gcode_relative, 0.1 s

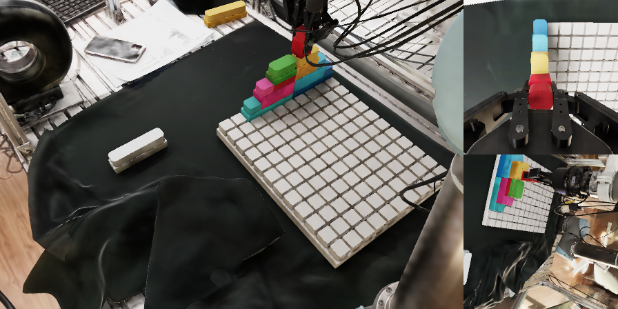R 559 -179 183, -1 0 -100, -100 9 1, 32. Camera 133 387 716, 45 -40 -80, -65 -76 2

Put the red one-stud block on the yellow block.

G91 G1 X0.0 Y0.0 Z-2.3 A0.0 B0.0 C0.0 S0.0
